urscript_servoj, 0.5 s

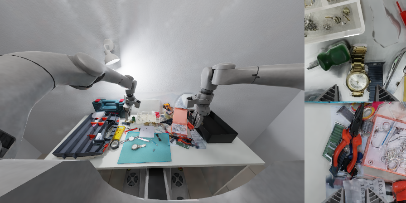R joints 18 -68 -106 -124 11 -57 78, 189 -269 155, 0 0 -100, 100 -4 0, 26. L joints -17 14 141 -55 -38 18 -63, 376 249 57, 4 21 -98, -98 17 0, 48. Base. Camera -238 24 585, 86 0 -50, 0 -100 0
servoj([0.3151, -1.1941, -1.8535, -2.1708, 0.1905, -0.9905, 1.3679]) # right
rq_move(199) # right
servoj([-0.2959, 0.2420, 2.4658, -0.9534, -0.6616, 0.3174, -1.0913]) # left
rq_move(153) # left
set_base([0.000, 0.000, 0.0000])

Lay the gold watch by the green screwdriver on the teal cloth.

servoj([-0.2114, 0.2235, 2.4658, -0.8642, -0.6608, 0.2838, -1.0703]) # left
rq_move(152) # left
